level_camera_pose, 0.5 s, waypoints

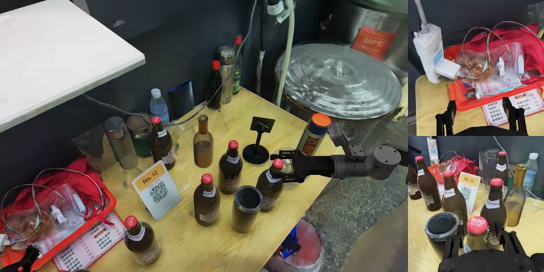R 190 587 382, -98 17 9, 9 0 100, 49. L -408 589 148, -41 59 70, 86 -1 52, 72. Camera 798, 0 77 64, 100 0 0
R547647346402517509509500600049 L398647287459559570586499552072

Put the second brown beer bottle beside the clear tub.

R557645345402517509509500600049
